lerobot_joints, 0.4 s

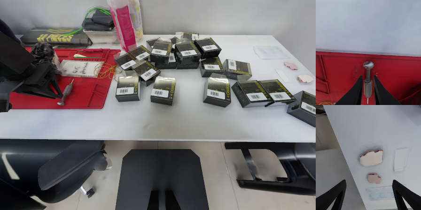R joints -102 84 99 -87 89 11 -83, 495 -557 82, 17 -2 -99, 14 99 1, 71. L joints 113 -75 -118 130 -77 -56 77, 402 345 41, -2 0 -100, -5 100 0, 17. Torso joints 140. Base. Camera 220 24 299, 49 0 -87, 0 -100 0
{"right_j1.pos": -101.7, "right_j2.pos": 83.9, "right_j3.pos": 98.8, "right_j4.pos": -87.2, "right_j5.pos": 89.1, "right_j6.pos": 11.5, "right_j7.pos": -83.0, "right_grip.pos": 71, "left_j1.pos": 112.8, "left_j2.pos": -75.0, "left_j3.pos": -117.9, "left_j4.pos": 130.4, "left_j5.pos": -77.2, "left_j6.pos": -56.2, "left_j7.pos": 76.6, "left_grip.pos": 17, "t1.pos": 140.0, "forward.pos": 0.0, "left.pos": 0.0, "turn_left.pos": 0.0}

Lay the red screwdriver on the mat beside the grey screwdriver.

{"right_j1.pos": -101.7, "right_j2.pos": 83.9, "right_j3.pos": 98.8, "right_j4.pos": -87.2, "right_j5.pos": 89.1, "right_j6.pos": 11.5, "right_j7.pos": -83.0, "right_grip.pos": 72, "left_j1.pos": 110.5, "left_j2.pos": -65.8, "left_j3.pos": -110.3, "left_j4.pos": 123.7, "left_j5.pos": -66.0, "left_j6.pos": -72.0, "left_j7.pos": 71.1, "left_grip.pos": 23, "t1.pos": 140.0, "forward.pos": 0.0, "left.pos": 0.0, "turn_left.pos": 0.0}
